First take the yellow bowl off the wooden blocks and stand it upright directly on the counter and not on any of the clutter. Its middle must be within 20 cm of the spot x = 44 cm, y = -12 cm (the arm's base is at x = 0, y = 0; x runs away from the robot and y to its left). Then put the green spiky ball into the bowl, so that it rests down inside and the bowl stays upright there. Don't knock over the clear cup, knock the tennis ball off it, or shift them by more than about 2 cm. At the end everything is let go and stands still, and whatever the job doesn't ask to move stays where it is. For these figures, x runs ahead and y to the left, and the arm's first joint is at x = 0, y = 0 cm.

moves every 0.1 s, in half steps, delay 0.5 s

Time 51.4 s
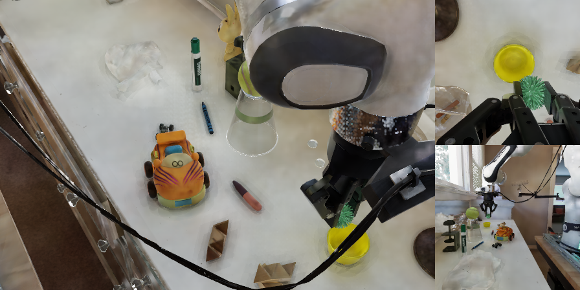C547 R542633343501600501412502453029e438508333

R518534502
R520536501
R520532501
R520528501
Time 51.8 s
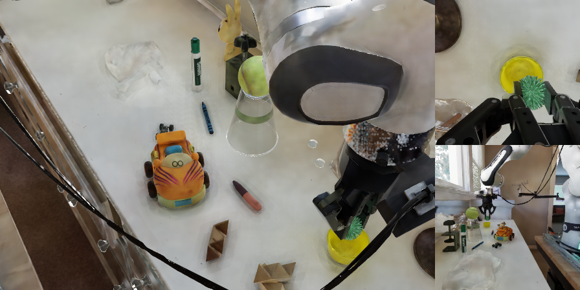C547 R545638341500600500412500453029e443511334

R521522503
R521518503499498494490
R523518503501498494490
R521518503
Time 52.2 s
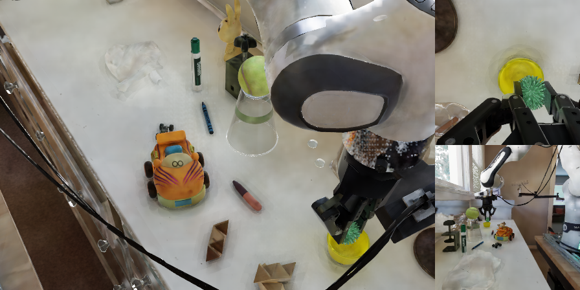C547 R544640341498600500412499453029e444512335

R516516502
R512512500
R508506499
hold
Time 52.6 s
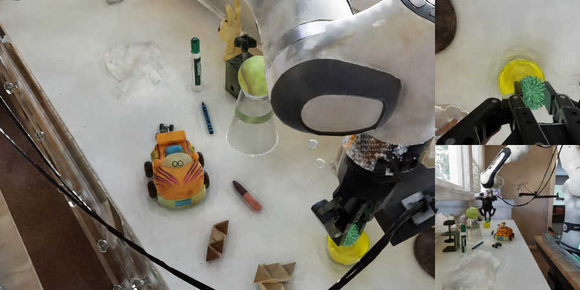C547 R545641341499600500412499453029e445513335

hold
R498496500
R496498501
R496498501
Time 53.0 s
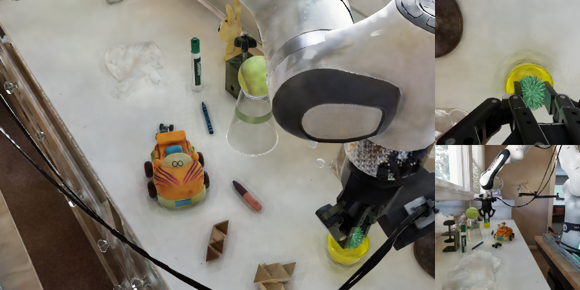C547 R547643342501600500412501452029e446514336

R496498501
R496498501
R496498501
R496498501
R496498501
R496498501
R496498501
R496498501
R496498501
R496498501
R496498501
R496498501
R496498501500500500540
R496498501500500500540
R496500501500500500540
R498500500498500500540
R498500500498500500540
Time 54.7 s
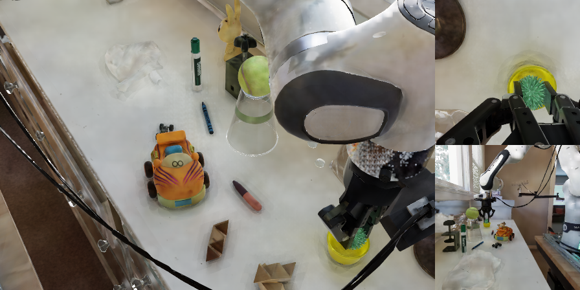C547 R547643342501600500412501452029e447514336

R500500500498500500532
R500500498498500500522
R500500498498500500513
hold
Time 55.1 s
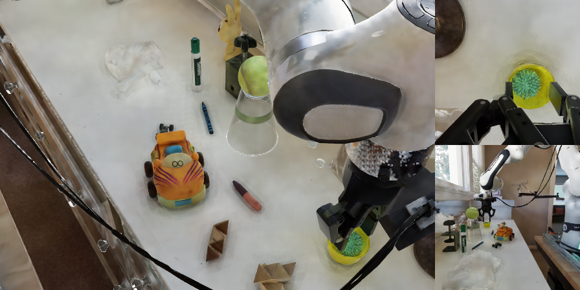C547 R547643342501600501412501452052e446514336

hold
hold
hold
hold
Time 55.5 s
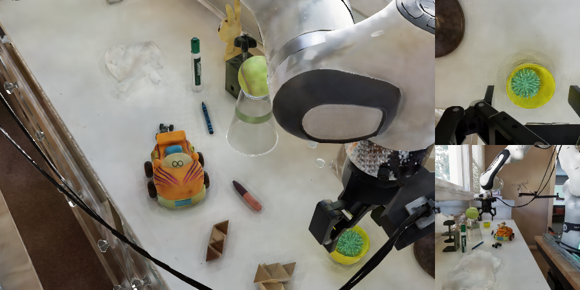C547 R547643342501600501412501452088e446514336

hold
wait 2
R500480498
R500458498
R498420500
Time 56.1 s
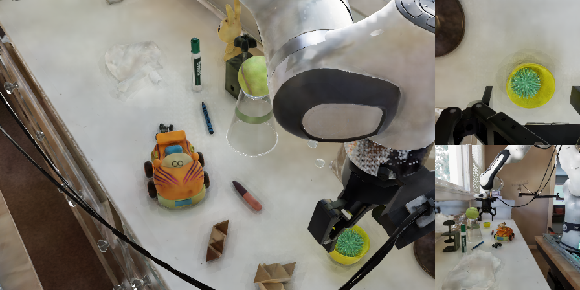C547 R547643342501600500413501451088e446514336

R498388502
R498368502
R498358502
R500400502
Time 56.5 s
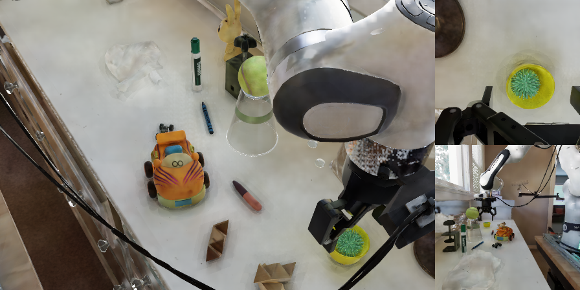C547 R547642341501600499412501452088e445513335

R500444502
R502482502
R504504501
R506508501
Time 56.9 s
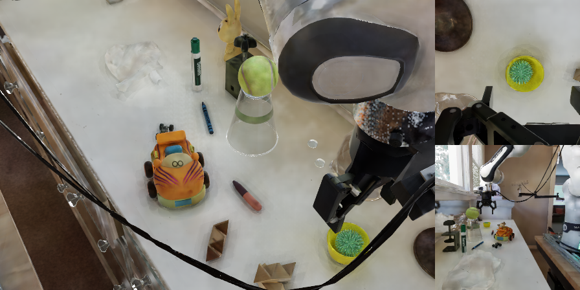C547 R547625341502600500412501452088e439509332

R506508501
R508506501
R508504501
R508500501
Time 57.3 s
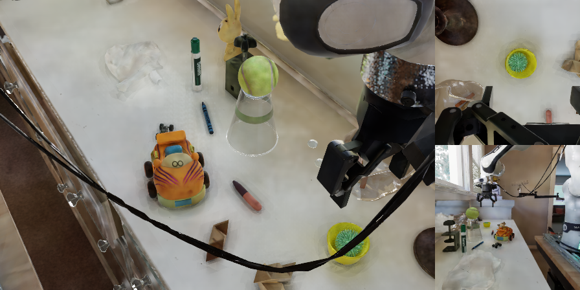C547 R546617341502600500412502452088e434507330

R508498501
R506496499
R502498500
hold
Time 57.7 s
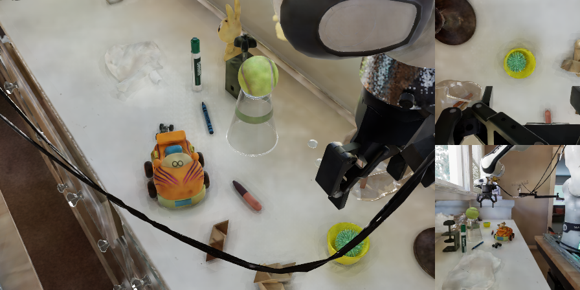C547 R546618342501600500412501452088e435507331

hold
hold
hold
hold
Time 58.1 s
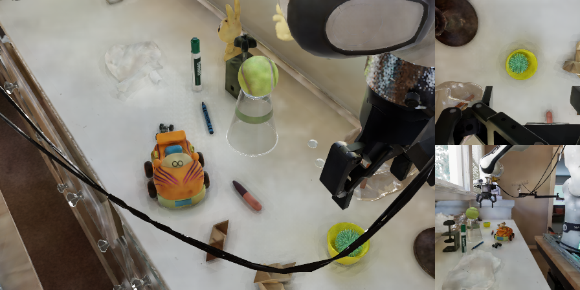C547 R547618342501600499412501452088e436507331

hold
hold
hold
hold
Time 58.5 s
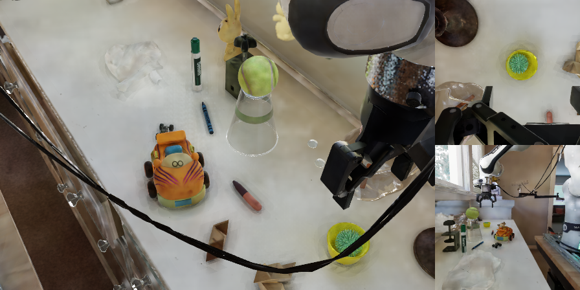C547 R547618342501600499412501452088e436507331

hold
hold
hold
hold
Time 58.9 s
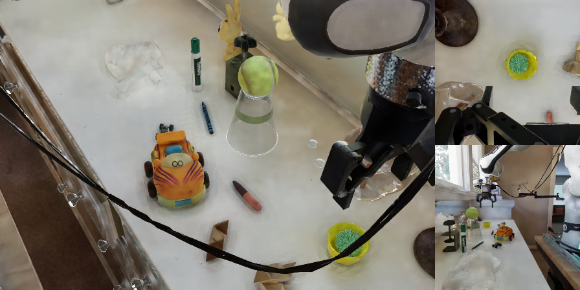C547 R547618342501600499412501452088e436507331

done
